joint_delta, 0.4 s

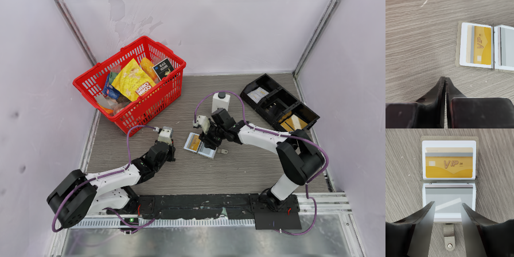R joints 39 94 54 -14 -18 -23, 272 -34 62, 24 61 -76, 93 -37 0, 39. L joints -45 64 17 15 -21 -22, 243 127 61, 80 -31 -51, -27 -95 15, 0. Camera -171 10 952, 50 2 -86, -1 -100 -3

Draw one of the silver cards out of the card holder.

R490488482493494487501 L501501501496504502500
